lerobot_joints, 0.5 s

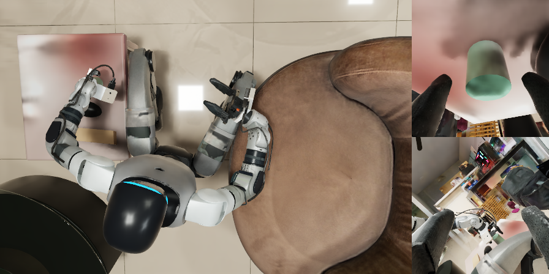R joints -14 -31 12 17 63 29 71, 272 -64 555, 27 92 28, 71 1 -70, 73. L joints -4 55 -28 21 45 0 -56, 172 350 339, 1 26 -97, -99 13 2, 74. Camera 286 -86 1546, -14 0 -99, 30 -95 -4
{"right_j1.pos": -14.1, "right_j2.pos": -31.4, "right_j3.pos": 11.5, "right_j4.pos": 16.9, "right_j5.pos": 63.1, "right_j6.pos": 29.3, "right_j7.pos": 70.8, "right_grip.pos": 99, "left_j1.pos": -3.6, "left_j2.pos": 54.7, "left_j3.pos": -28.0, "left_j4.pos": 20.9, "left_j5.pos": 45.4, "left_j6.pos": 0.2, "left_j7.pos": -55.8, "left_grip.pos": 99}

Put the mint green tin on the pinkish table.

{"right_j1.pos": -14.1, "right_j2.pos": -31.4, "right_j3.pos": 11.5, "right_j4.pos": 16.9, "right_j5.pos": 63.1, "right_j6.pos": 29.3, "right_j7.pos": 70.8, "right_grip.pos": 100, "left_j1.pos": -4.2, "left_j2.pos": 63.3, "left_j3.pos": -21.6, "left_j4.pos": 4.0, "left_j5.pos": 38.7, "left_j6.pos": 5.1, "left_j7.pos": -70.9, "left_grip.pos": 100}
